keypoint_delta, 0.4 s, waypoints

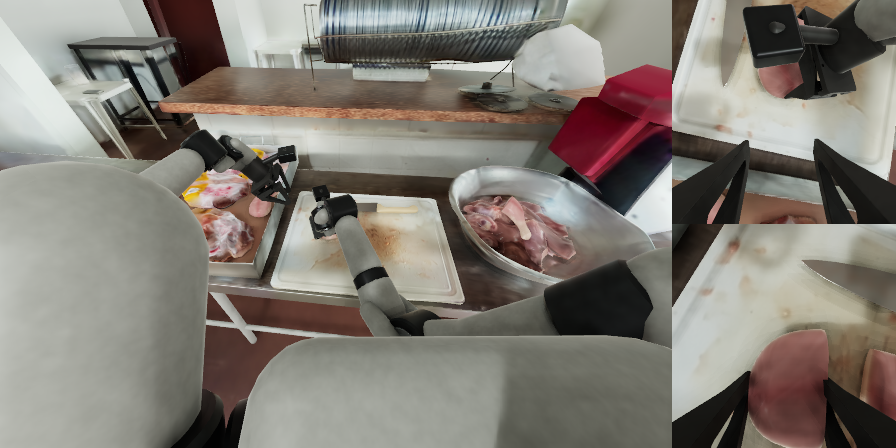R -39 545 509, -20 81 55, 94 0 35, 50. L -139 414 508, 57 82 7, 13 -1 -99, 50. Base. Camera 575, 0 72 69, 100 1 0

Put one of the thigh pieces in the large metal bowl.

R515445497540500515462500486 L500501500500499495499500504 B500500501
